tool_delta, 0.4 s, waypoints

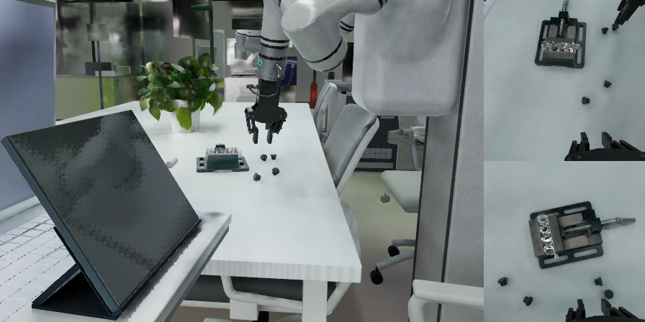R 74 170 1232, -6 100 -1, 10 2 99, 31. L 45 163 981, -9 95 28, 98 3 21, 26. Camera 283, 0 22 98, 100 0 0

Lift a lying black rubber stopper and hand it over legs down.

R487495505498494501499 L511515507495498505499
